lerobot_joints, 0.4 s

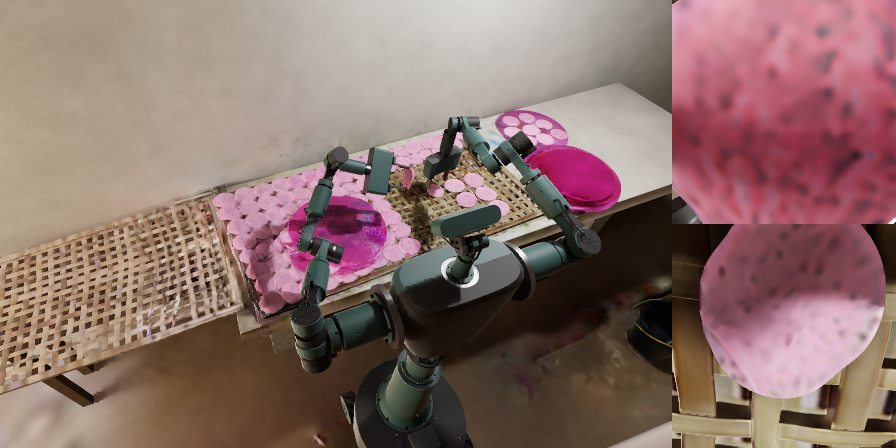R joints 21 102 48 44 44 79 -28, 559 -330 72, 0 1 -100, 18 -98 -1, 79. L joints -156 -114 119 -50 -79 76 -81, 479 -118 232, -24 -91 -35, 65 -42 64, 65. Camera -396 481 1182, 61 -23 -76, -36 -93 0
{"right_j1.pos": 21.0, "right_j2.pos": 102.1, "right_j3.pos": 47.9, "right_j4.pos": 44.0, "right_j5.pos": 44.5, "right_j6.pos": 78.7, "right_j7.pos": -28.4, "right_grip.pos": 92, "left_j1.pos": -156.1, "left_j2.pos": -114.0, "left_j3.pos": 119.2, "left_j4.pos": -49.6, "left_j5.pos": -79.0, "left_j6.pos": 76.4, "left_j7.pos": -81.4, "left_grip.pos": 76}

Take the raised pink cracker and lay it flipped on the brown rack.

{"right_j1.pos": 21.0, "right_j2.pos": 102.1, "right_j3.pos": 47.9, "right_j4.pos": 44.0, "right_j5.pos": 44.5, "right_j6.pos": 78.7, "right_j7.pos": -28.4, "right_grip.pos": 93, "left_j1.pos": -154.6, "left_j2.pos": -116.0, "left_j3.pos": 109.8, "left_j4.pos": -46.8, "left_j5.pos": -89.2, "left_j6.pos": 65.0, "left_j7.pos": -91.6, "left_grip.pos": 74}
